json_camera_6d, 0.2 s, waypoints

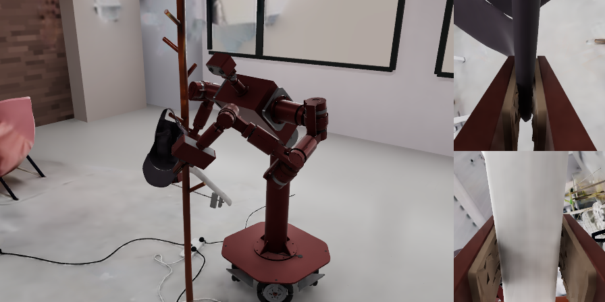R -295 100 1942, -39 17 -90, 21 97 9, 24. L -184 69 1516, -63 61 47, 76 40 51, 4. Base. Camera 1600, 0 -94 -34
{"right": {"position": [-0.295, 0.100, 1.942], "rotation": [-0.895, 0.153, 0.419, 0.209, 0.973, 0.092], "gripper": 0.024}, "left": {"position": [-0.184, 0.069, 1.516], "rotation": [-0.120, -0.683, 0.721, 0.764, 0.400, 0.507], "gripper": 0.004}, "base": [0.000, 0.000, 0.000]}

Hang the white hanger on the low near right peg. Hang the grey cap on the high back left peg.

{"right": {"position": [-0.300, 0.114, 1.932], "rotation": [-0.894, 0.156, 0.419, 0.215, 0.972, 0.096], "gripper": 0.000}, "left": {"position": [-0.184, 0.074, 1.531], "rotation": [-0.094, -0.694, 0.714, 0.777, 0.397, 0.489], "gripper": 0.000}, "base": [0.000, 0.000, 0.000]}
